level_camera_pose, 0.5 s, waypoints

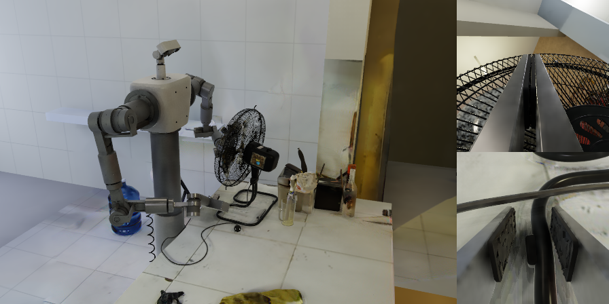R -36 982 1858, 38 56 74, 89 0 -46, 28. L 10 583 1964, 1 -66 -75, -57 61 -55, 0. Camera 998, 0 34 94, 100 0 0
R491745714538556574589500454028 L502646741501434425443561445000

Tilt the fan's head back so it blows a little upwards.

R490740712539556573588499453026
